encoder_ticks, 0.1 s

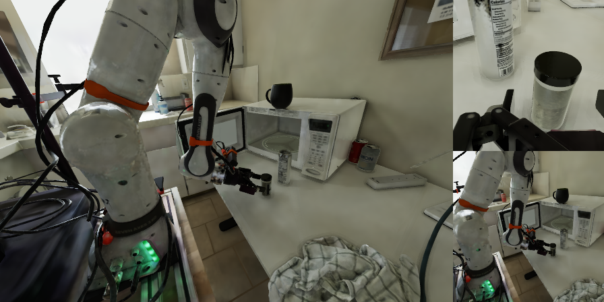R joints 8 33 21 -155 -127 97 -4, 434 57 57, 85 -41 -33, -43 -90 2, 89. Camera 93 -385 468, 36 84 -42, 90 -43 -9
2140,2418,2292,287,607,3148,2000,89

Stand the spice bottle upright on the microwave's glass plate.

2131,2424,2279,301,590,3163,2006,89
